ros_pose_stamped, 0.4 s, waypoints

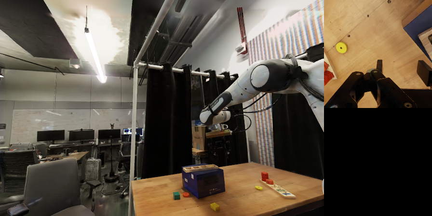R 591 -189 182, -7 -14 -99, 72 68 -15, 52. Camera -63 498 392, 91 -40 14, -39 -92 -4
pose: {position: {x: 0.5911, y: -0.1892, z: 0.1816}, orientation: {x: -0.393, y: -0.916, z: 0.078, w: 0.006}}
gripper: {position: 0.0525}

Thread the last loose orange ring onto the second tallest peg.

pose: {position: {x: 0.6230, y: -0.0076, z: 0.1765}, orientation: {x: -0.509, y: -0.847, z: 0.138, w: -0.067}}
gripper: {position: 0.0518}
